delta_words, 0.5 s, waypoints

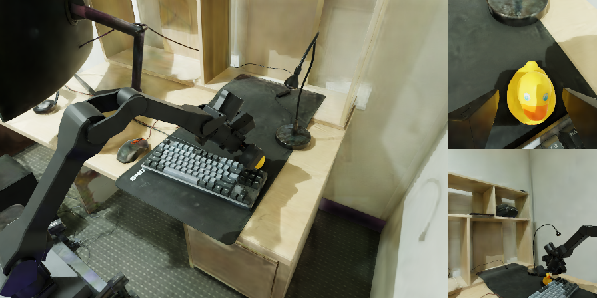R 73 559 658, 58 72 39, 56 -1 -83, 61. Camera 622, 0 64 77, 100 0 0

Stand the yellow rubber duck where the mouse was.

R right 11 down 16 away 7 tipaway 0 close 13
